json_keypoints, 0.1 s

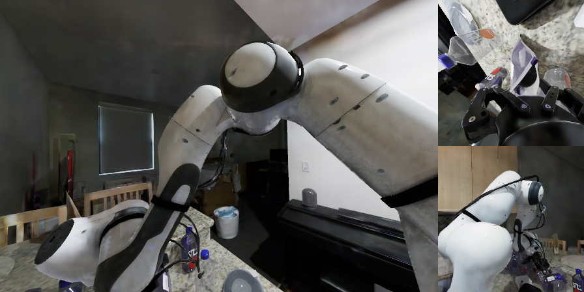R 586 164 109, 25 -59 -77, 35 80 -49, 88. Camera 112 326 535, 71 -71 1, -71 -71 -2
{"arm": {"points": [555.8, 234.5, 201.6, 566.9, 121.2, 135.6, 604.3, 207.2, 82.4]}}

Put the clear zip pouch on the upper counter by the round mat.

{"arm": {"points": [555.6, 227.8, 194.5, 567.4, 116.5, 125.3, 604.0, 204.2, 74.5]}}
